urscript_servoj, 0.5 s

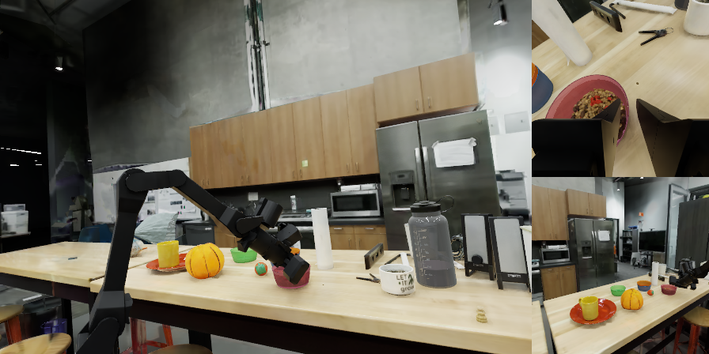R joints -30 104 62 3 -2 17, 431 -238 57, 70 -35 -62, -61 -75 -26, 18. Camera -308 -549 285, 88 47 5, 47 -88 -10
servoj([-0.5174, 1.8105, 1.0841, 0.0511, -0.0365, 0.3020])
rq_move(202)

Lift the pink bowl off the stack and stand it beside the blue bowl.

servoj([-0.5195, 1.6719, 1.1860, -0.1941, -0.0383, 0.3005])
rq_move(96)
